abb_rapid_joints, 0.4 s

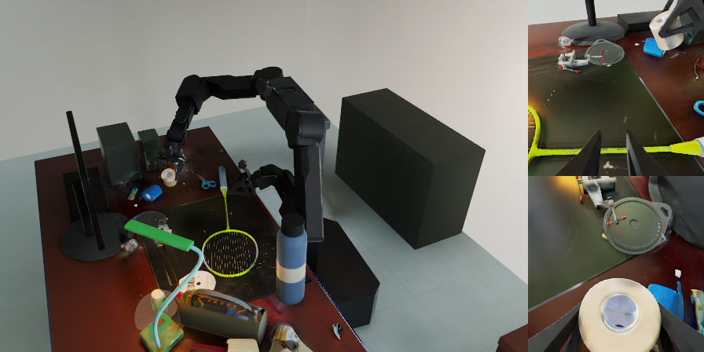R joints -77 33 94 -95 -69 2 41, 606 -28 118, 35 53 -77, 91 -39 15, 57. L joints 13 -39 -84 137 -16 73 -56, 387 130 109, 91 -19 -38, -21 -98 -1, 22. Torso joints 100. Base. Camera 749 1665 1252, -25 -79 -56, -95 31 0
T_ROB_R: MoveAbsJ [-76.5,33.1,93.9,-95.1,-68.7,1.6,40.7], vmax, fine, tool0;
T_ROB_R: g_MoveTo 57.3;
T_ROB_L: MoveAbsJ [13.2,-39.2,-84.2,137.0,-15.6,73.3,-55.6], vmax, fine, tool0;
T_ROB_L: g_MoveTo 22.4;
Set_torso [100.0];
Set_base [0.0,0.0,0.0];

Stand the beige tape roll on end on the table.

T_ROB_R: MoveAbsJ [-57.9,34.3,87.9,-104.1,-59.4,-11.8,19.5], vmax, fine, tool0;
T_ROB_R: g_MoveTo 16.5;
T_ROB_L: g_MoveTo 23.4;
